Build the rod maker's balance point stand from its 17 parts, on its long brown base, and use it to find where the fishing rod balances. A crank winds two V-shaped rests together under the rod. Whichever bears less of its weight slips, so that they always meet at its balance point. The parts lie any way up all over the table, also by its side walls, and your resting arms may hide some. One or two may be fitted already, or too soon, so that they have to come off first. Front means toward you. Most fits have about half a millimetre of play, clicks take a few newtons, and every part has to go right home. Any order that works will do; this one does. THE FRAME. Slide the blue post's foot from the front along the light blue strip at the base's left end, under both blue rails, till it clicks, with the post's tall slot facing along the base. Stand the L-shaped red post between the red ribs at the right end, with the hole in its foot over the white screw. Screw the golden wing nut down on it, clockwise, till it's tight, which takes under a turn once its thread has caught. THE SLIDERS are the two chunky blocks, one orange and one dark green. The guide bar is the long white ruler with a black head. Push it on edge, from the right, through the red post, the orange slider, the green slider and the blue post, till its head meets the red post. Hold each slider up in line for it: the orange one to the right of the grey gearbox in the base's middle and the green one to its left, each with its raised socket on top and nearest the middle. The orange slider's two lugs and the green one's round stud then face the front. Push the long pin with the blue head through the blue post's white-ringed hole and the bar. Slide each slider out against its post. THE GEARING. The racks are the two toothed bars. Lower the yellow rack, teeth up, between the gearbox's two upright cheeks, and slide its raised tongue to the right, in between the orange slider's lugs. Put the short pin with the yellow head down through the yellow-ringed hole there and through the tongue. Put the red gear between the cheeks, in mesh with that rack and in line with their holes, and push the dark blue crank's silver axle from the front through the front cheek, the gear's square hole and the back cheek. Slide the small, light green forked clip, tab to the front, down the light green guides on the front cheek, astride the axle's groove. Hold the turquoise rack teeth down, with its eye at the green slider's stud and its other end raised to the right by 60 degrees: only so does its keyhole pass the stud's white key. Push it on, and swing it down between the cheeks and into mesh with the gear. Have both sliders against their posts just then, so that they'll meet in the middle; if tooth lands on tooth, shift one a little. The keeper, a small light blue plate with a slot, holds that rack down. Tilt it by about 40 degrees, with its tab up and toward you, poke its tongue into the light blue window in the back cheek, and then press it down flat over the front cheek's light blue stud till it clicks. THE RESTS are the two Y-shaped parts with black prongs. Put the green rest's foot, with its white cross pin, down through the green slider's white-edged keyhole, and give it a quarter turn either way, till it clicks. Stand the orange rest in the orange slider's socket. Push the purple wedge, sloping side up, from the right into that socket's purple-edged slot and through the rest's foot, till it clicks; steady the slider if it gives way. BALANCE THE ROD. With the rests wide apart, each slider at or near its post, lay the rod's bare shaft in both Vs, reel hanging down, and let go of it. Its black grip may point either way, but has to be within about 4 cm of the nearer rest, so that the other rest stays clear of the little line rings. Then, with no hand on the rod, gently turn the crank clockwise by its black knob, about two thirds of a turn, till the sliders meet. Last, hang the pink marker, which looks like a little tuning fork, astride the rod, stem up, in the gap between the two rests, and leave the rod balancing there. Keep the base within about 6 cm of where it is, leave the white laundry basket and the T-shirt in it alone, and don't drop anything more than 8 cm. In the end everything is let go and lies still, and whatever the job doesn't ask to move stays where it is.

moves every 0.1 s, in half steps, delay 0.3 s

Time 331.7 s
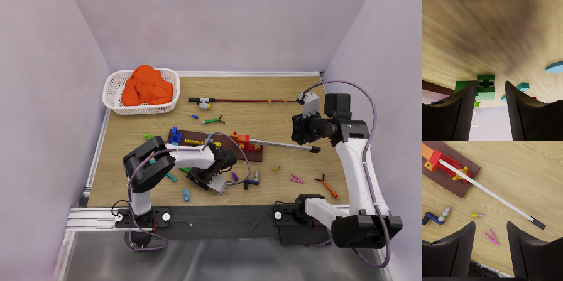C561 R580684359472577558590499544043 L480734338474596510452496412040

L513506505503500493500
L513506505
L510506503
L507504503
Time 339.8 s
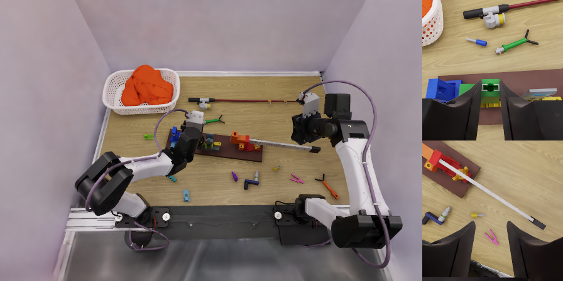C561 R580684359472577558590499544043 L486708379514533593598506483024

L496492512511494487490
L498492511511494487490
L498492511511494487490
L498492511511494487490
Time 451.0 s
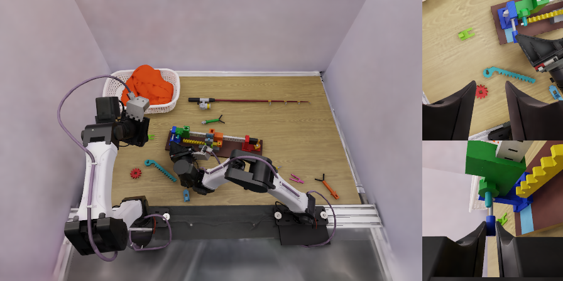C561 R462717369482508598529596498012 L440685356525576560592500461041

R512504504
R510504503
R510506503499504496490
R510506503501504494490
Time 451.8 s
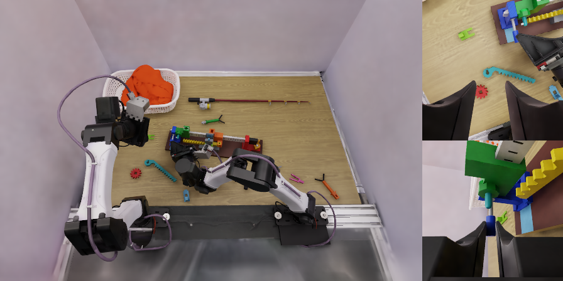C561 R462717369479509597529596497012 L440685356525576560592500461041

R507504503500504497490
R507504503500504497490
R507504503
R507504503
R507504503
R507504503
R507504503
R507504503
R508504504
R509504506500506497490
R510504507500506497490
R513502508500508497490
R515504511500508497490
R516502513499510498490
R518502514499510498490
R519502516500512500490
R521502519500512500490
R521502522500512500490
R522502524500512500490
R521502527500512500490
R521502527500512500490
R521502527500512500490
R521502527500512500490
R521502527500512500490
R520502525500512500490
R520500525500512500490
R521502527500512500490
R521502527500512500490
R521502527500512500490
R520502525500510500490
R521502527500512500490
R520502525500512500490
R520502525500510500490
R520500525499510496490
R519500523499510491490
R517500524498510484490
R517496524498510480490
R516494523498510477490
R515494524497510475490
R515494524497510475490
R513494522497510475490
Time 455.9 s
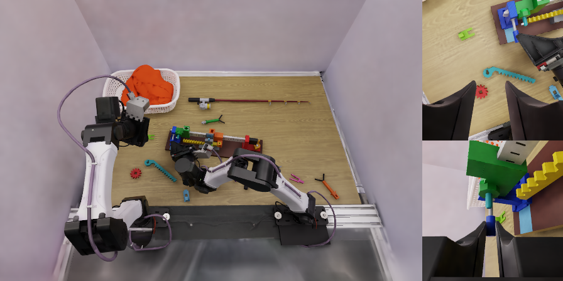C561 R463717369479511597534594497012 L440685356525576560592500461041

R513494522497510475490
R513494522497510475490
R513494522498510477490
R513494522499510478490
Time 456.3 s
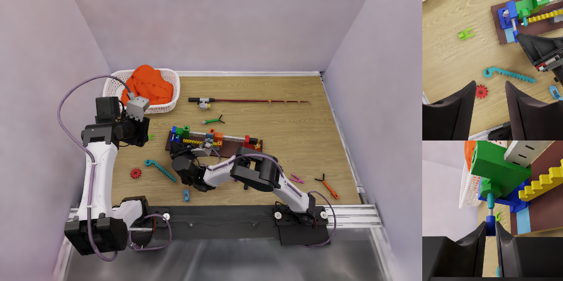C561 R462717369480515597543590495012 L440685356525576560592500461041

R514496520500510483490
R514496520499510488490
R514496520500510493490
R516496518501510494490
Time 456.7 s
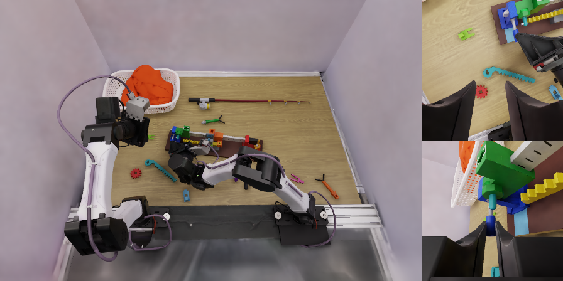C561 R462717369482517597550586494012 L440685356525576560592500461041

R514496517500508497490
R514496517500508497490
R510496515500508497490
R510496515500508497490
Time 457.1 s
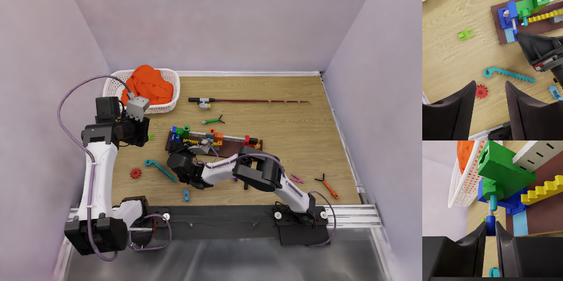C561 R463717370483518597553585494012 L440685357525576560592500461041

R512496514500508497490
R511496512502506499490
R511496512502506499490
R510496510502506499490
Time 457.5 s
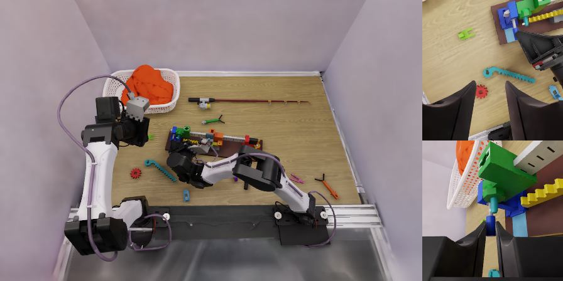C561 R463717370484518597553584493012 L440685357525576560592500461041

R513498511502506499490
R511498509502506499490
R513498511500506497490
R513500511500506497490
R511498509500506497490
R511496509502506499490
R510496510502506499490
R510496510502508496490
R507496510503512490490
R506496513505516487490
R508496514506518484490
R508496514508520484490
R509496513508522484490
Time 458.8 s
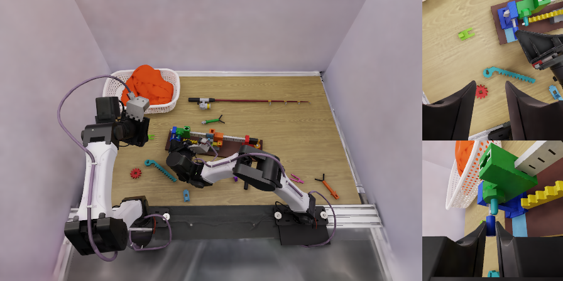C561 R463716371485519597557582493012 L440685357525576560592500461041

R510496517508522484490
R512494521510522483490
R515494524510520483490
R514494527510520483490
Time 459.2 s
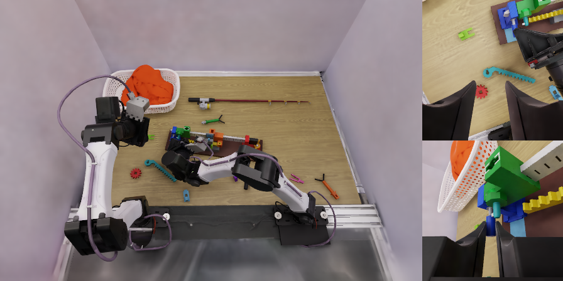C561 R462716372491518598563577491012 L440685357525576560592500461041

R515494531508520484490
R517494534507520483490
R518494536506518484490
R521494539505516487490
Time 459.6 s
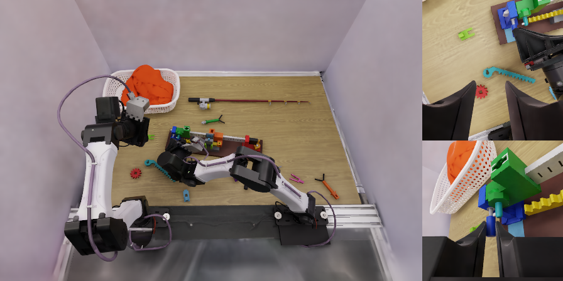C561 R462716372496516599570571491012 L440685357525576560592500461041

R521496539504516492490
R521496539505514497490
R519496538504516499490
R519496538504516502490
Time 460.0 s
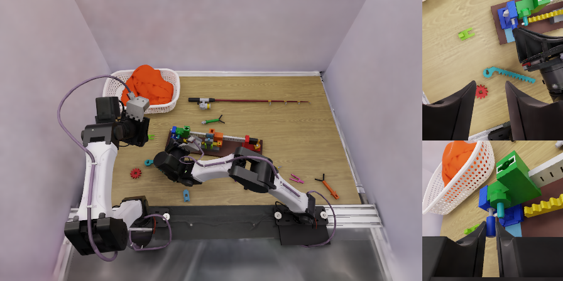C561 R462716372499516599576564491012 L440685357525576560592500461041

R519496538505516504490
R519496538506516505490
R519496538506516505490
R521496539506516505490
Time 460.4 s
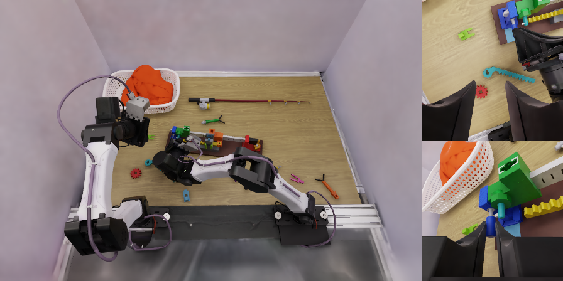C561 R462716372499516599578562490012 L440685357525576560592500461041

R521496539506516505490
R519496538507516507490
R521496539506516505490
R519496538506516505490
R519496538507516507490
R500500500500500500490
hold
hold
hold
hold
R501500502
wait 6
R503498505501502504490
R506496508503504508490
R508494511503506510490
R510494515505510514490
R512492516506510518490
R513492518506510523490
R514492520507510524490
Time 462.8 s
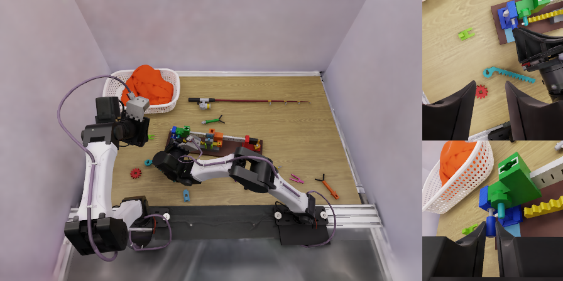C561 R462716372499516599577563490012 L440685357525576560592500461041

R515490521507510527490
R518492522507510527490
R518496522507510527490
R518498522507510527490
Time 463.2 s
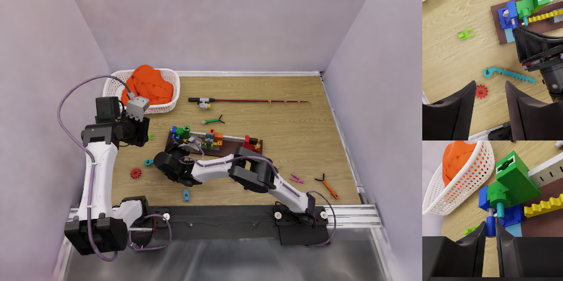C561 R462716372499515599574567491012 L440685357525576560592500461041

R521502522506510525490
R519502523504510527490
R517502524504508527490
R516504523503508525490
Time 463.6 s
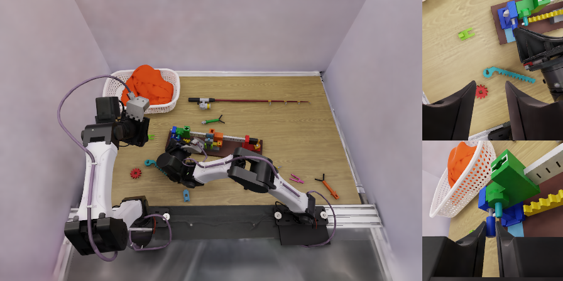C561 R463716372498513599567573492012 L440685357525576560592500461041

R516504523503508525490
R515504524504506519490
R513506518503506515490
R512506514503506510490
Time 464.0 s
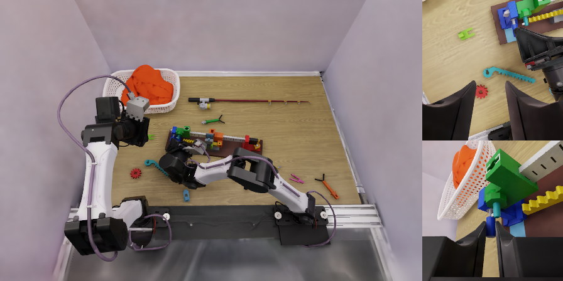C561 R463716373498512599560579492012 L440685357525576560592500461041

R510504515501506509490
R510504515503506508490
R512506514503506508490
R512504514503506508490
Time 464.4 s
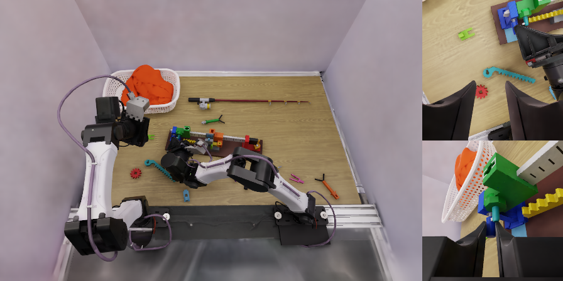C561 R463716373498512599558581492012 L440685357525576560592500461041

R510504515502506506490
R510504515502506506490
R510504515502506506490
R510504515502506506490
R510504515502506506490
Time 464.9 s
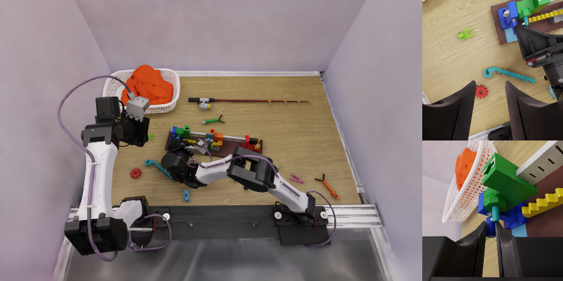C561 R463716373497511599557581492012 L440685357525576560592500461041

R510504515502506506490
R510502515501508509490
R509500516504510512490
R509498516504510517490
R508496519507512520490
R508496519506512523490
R510496520507514527490
R508496519507512527490
R510496520507512527490
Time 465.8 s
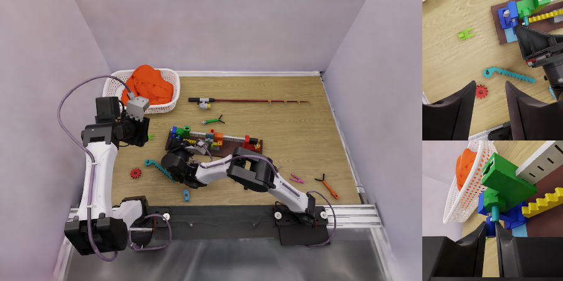C561 R464716374498511599555583492012 L440685357525576560592500461041

R510496520508510529490
R512496521506510530490
R512496521506508533490
R512498521506508533490
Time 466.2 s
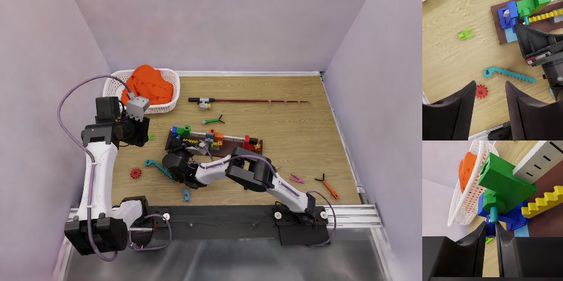C561 R464716374499510600551586492012 L440685357525576560592500461041

R513498522506508533490
R513498522508508531490
R512498521504508527490
R512496521505508524490
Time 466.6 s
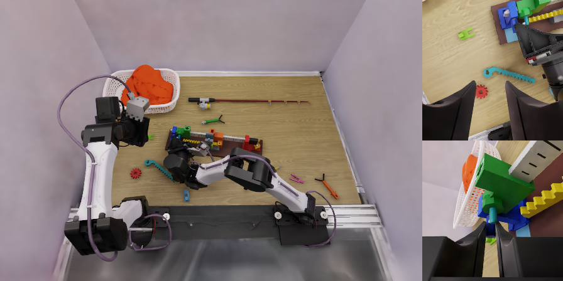C561 R464716374499508600544589493012 L440685357525576560592500461041

R512496521504508519490
R511496519503506518490
R511496519504508517490
R511496519504508517490
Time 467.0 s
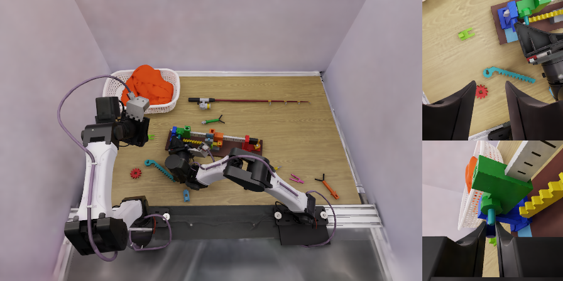C561 R464716375499508600540591493012 L440685357525576560592500461041

R511496519504506517490
R511496519504506517490
R511496519503506515490
R511496519502506513490
R511496519502506513490
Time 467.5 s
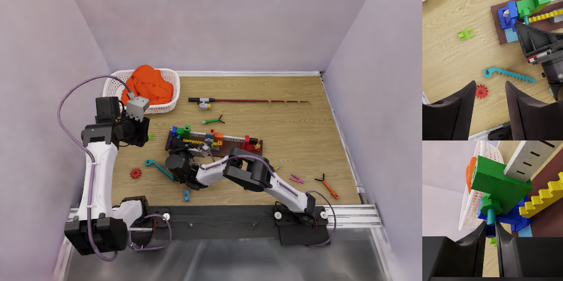C561 R464717375499507600539592494012 L440685357525576560592500461041

R510496517503506510490
R510496517503506510490
R506498508502504506518
R500500500500500500518
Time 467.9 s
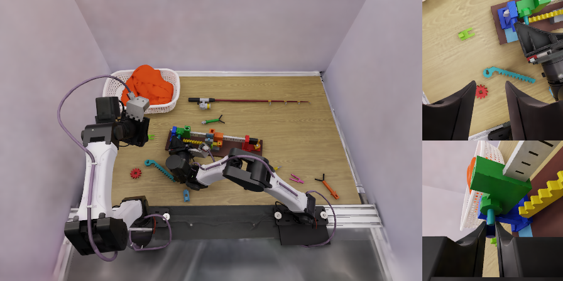C561 R464717375499507600538592494012 L440685357525576560592500461041

R501500502500500500516
R483498490500492503500
R483496490501492504500
R483496490501492504500
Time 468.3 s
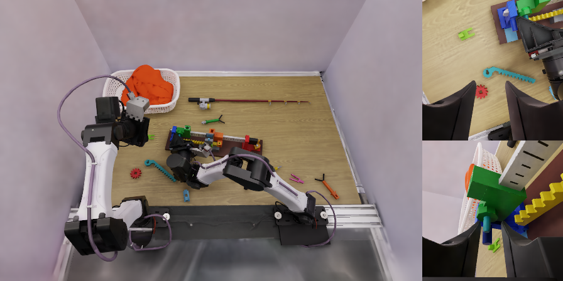C561 R467717376503507600539592492029 L440685357525576560592500461041

R486492473501492504500
R490490458501490504500
R494486436497490502500
R494482416496490501500
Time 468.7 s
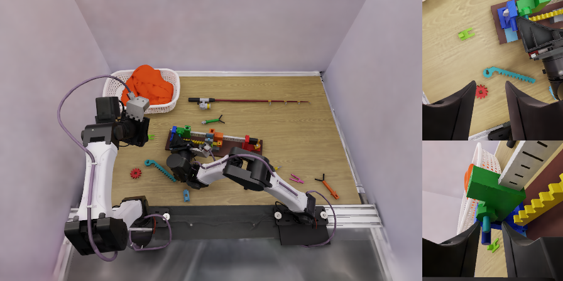C561 R467717376503507600539592492029 L440685357525576560592500461041

R495460417491490487500
R495440425488488477500
R499428444486484466500
R499418464484482464500
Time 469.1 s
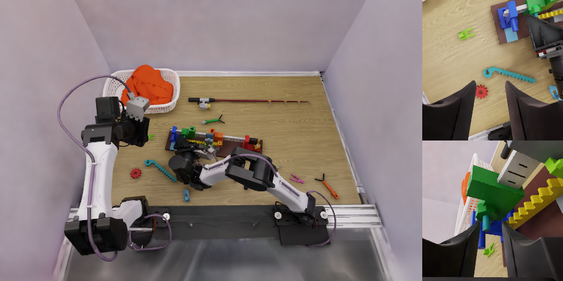C561 R474717374511507599542590489029 L440685357525576560592500461041

R502426479482480461500
R507436490480480458500
R513442501476480456500
R513440501475480459500
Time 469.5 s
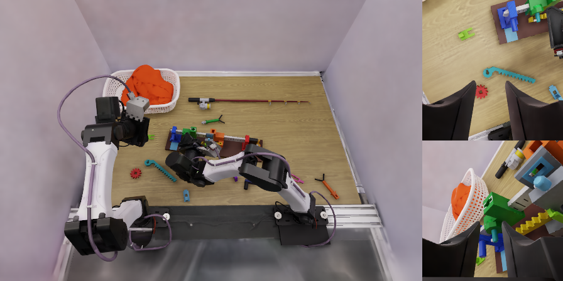C561 R483707373519508598561577482029 L440685357525576560592500461041

R509438499472476461500
R505438497472474464500
R487456489475474476500
R490462490472472478500
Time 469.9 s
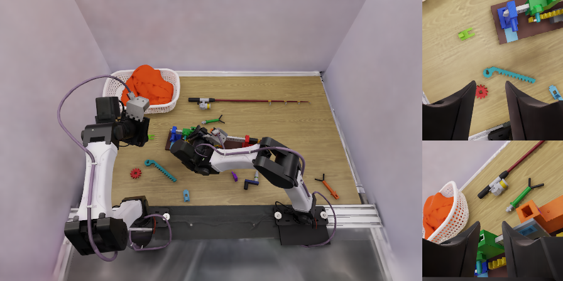C561 R495701379527510596578556472029 L440685357525576560592500461041

R487464489469470478500
R471464484473468490500
R481456487473470490500
R489456491472470488500
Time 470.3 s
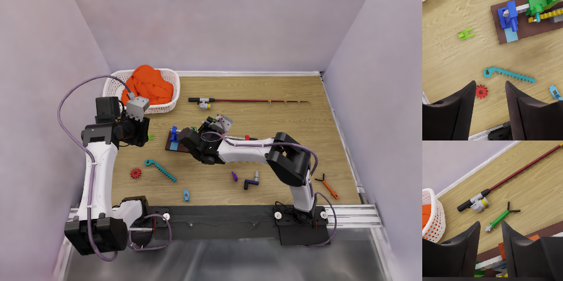C561 R506698383533512594588532465029 L440685357525576560592500461041

R475464486474470494500
R485464489473470493500
R492466489469470490500
R478472486472468495500
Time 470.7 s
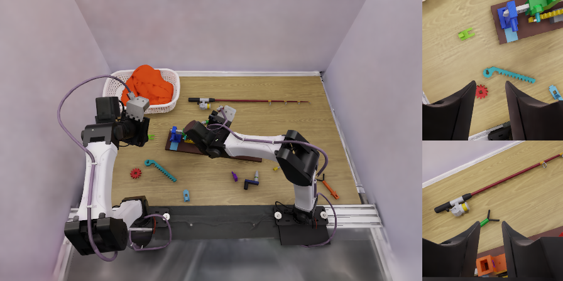C561 R516693386537516591591513461029 L440685357525576560592500461041

R491472487469470495500
R495474486467468492500
R483480483470468496500
R493482483468468496500
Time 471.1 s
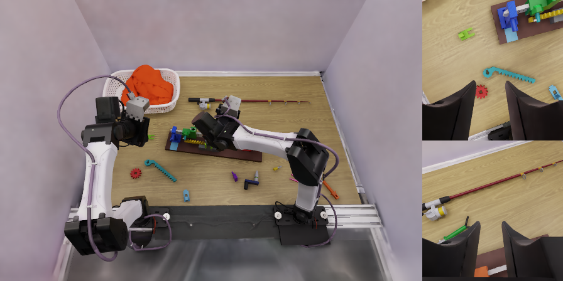C561 R526690388541520589591496459029 L440685357525576560592500461041

R500486483465468493500
R486494480468468496500
R496494481467470494500
R500498480463468492500
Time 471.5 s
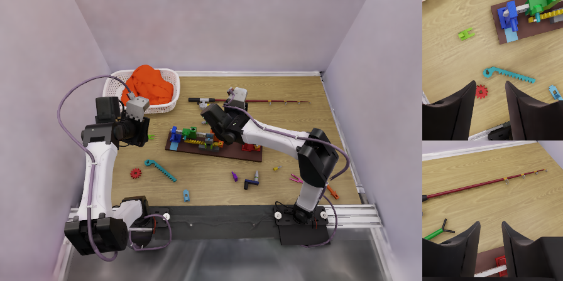C561 R534687389543524587590480461029 L440685357525576560592500461041

R490500480467468499500
R502498479464470498500
R504500478463468499500
R490502480465468503500
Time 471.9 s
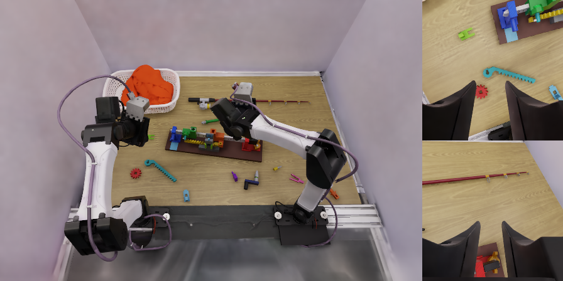C561 R547686389548531582585460466029 L440685357525576560592500461041

R499506478462468502500
R501508477460468502500
R489510478466468507500
R498510477463468507500
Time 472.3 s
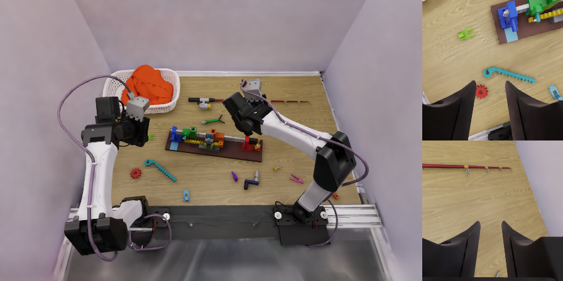C561 R558685387551537577580446474029 L440685357525576560592500461041

R501514474460468506500
R491514477465468510500
R497516475464468511500
R500518473461468511500
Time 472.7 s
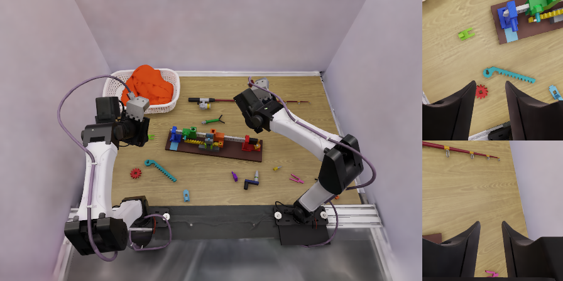C561 R569685384554545571574434486029 L440685357525576560592500461041

R489518478466468514500
R497520475463470517500
R497526472461468518500
R488526477465470520500
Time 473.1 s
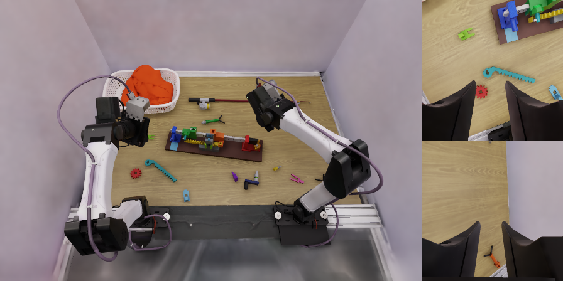C561 R581686380558553562568427500029 L440685357525576560592500461041

R495528472463470521500
R494530470461470525500
R487532472465470527500
R492534469465472530500
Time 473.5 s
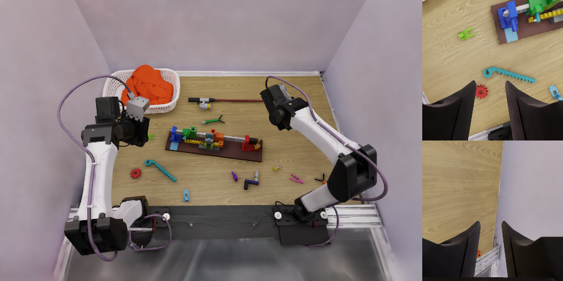C561 R590687376559560554565425513029 L440685357525576560592500461041

R490538468464470533500
R483538473467472533500
R485540469468474538500
R484544467469474542500
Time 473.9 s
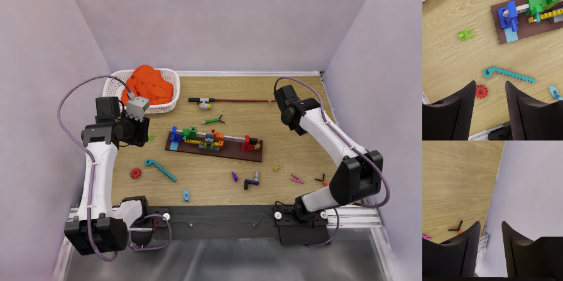C561 R601691368558571540564430531029 L440685357525576560592500461041

R481544470473476541500
R480548465474478546500
R476550466476478549500
R472550471480480551500
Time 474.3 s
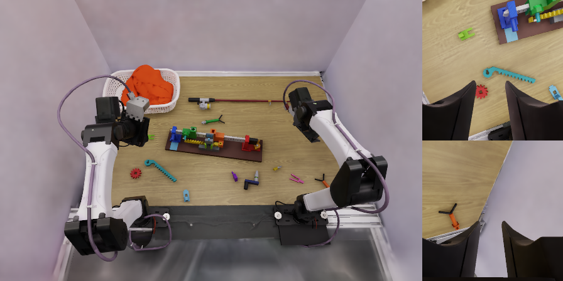C561 R611695360555580524567441544029 L440685357525576560592500461041

R472554471482484554500
R467558472487486558500
R464556477492486557500
R461560476496490560500
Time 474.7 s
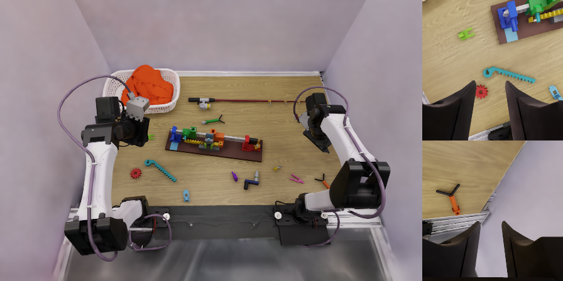C561 R618701350546588509573456552029 L440685357525576560592500461041

R458562483501492560500
R457562489506496560500
R454562498511496553500
R450558513518494549500
